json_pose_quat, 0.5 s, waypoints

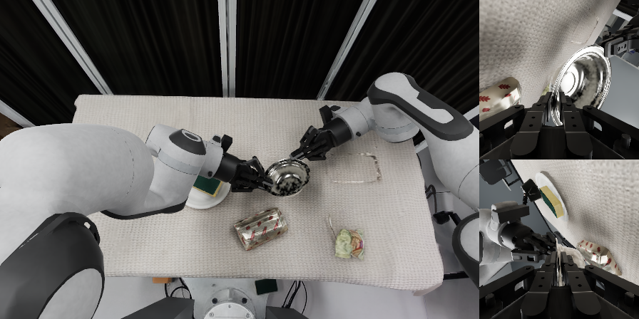R 552 -143 117, -53 81 -25, -33 -47 -82, 6. L 462 -59 110, -15 -90 -41, 47 -43 77, 11. Camera 238 19 849, 36 0 -93, 9 -100 3
{"right": {"position": [0.552, -0.143, 0.117], "rotation": [0.512, -0.792, -0.006, 0.332], "gripper": 0.006}, "left": {"position": [0.462, -0.059, 0.110], "rotation": [0.507, 0.823, 0.167, -0.194], "gripper": 0.011}}

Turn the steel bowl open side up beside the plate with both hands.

{"right": {"position": [0.571, -0.153, 0.115], "rotation": [0.516, -0.787, -0.010, 0.338], "gripper": 0.030}, "left": {"position": [0.461, -0.060, 0.113], "rotation": [0.507, 0.823, 0.164, -0.194], "gripper": 0.000}}
